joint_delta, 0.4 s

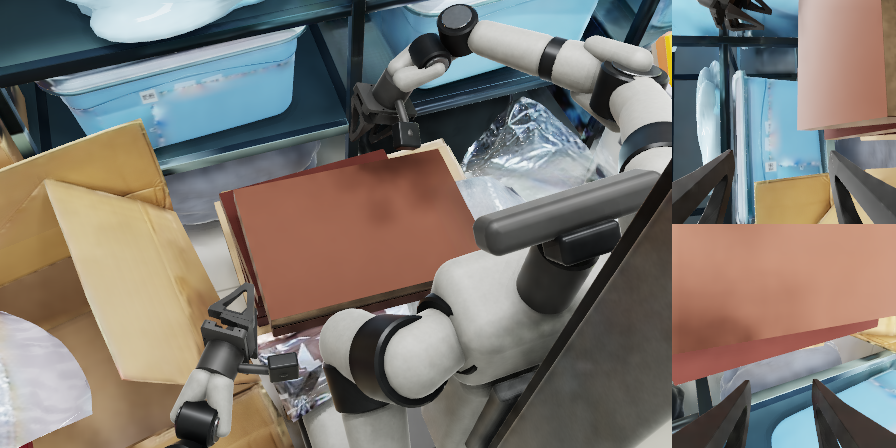R joints -62 27 -59 -72 -35 -54 -47, 482 0 125, 1 44 -90, 3 90 44, 38. L joints 54 17 64 -130 -16 -79 -35, 234 282 130, 80 -59 -14, -13 7 -99, 59. Camera -263 322 1082, 51 -19 -84, -34 -94 0

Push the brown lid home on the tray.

done
